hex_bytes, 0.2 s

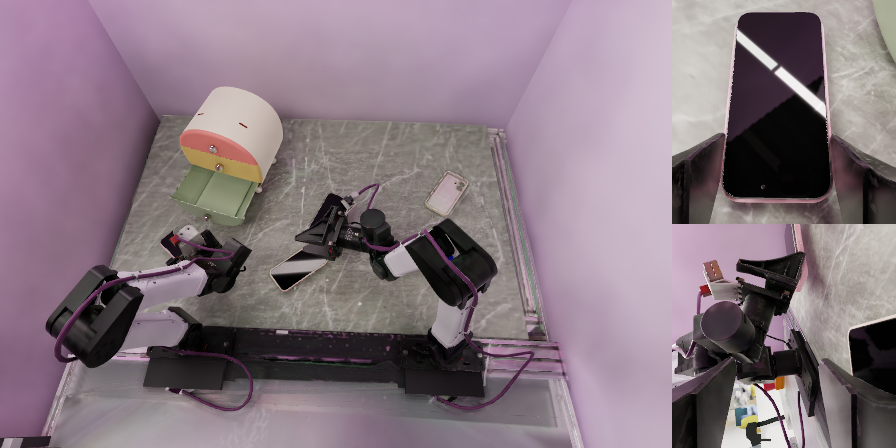R -72 855 406, -93 18 31, 19 98 1, 64. L -368 935 394, -69 41 60, 67 2 75, 75. Camera 974, 1 88 47, 100 -1 0

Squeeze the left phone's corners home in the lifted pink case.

7AF82B8658547EE88C4999517E16565EF81D8DE5D4
